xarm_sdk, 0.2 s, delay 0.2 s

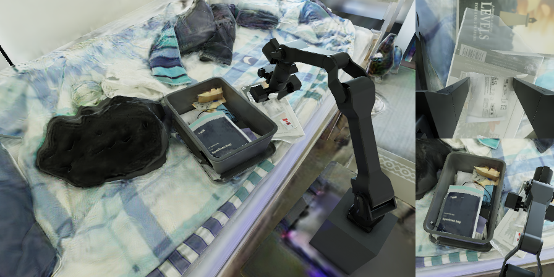R 458 -188 81, 20 -8 -98, -37 -93 0, 60. Camera 64 503 760, 48 -43 -76, -70 -71 -4
arm.set_servo_cartesian([458.2, -188.3, 80.6, -179.8, -12.2, -21.8])
arm.set_gripper_position(589)

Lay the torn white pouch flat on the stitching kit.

arm.set_gripper_position(741)
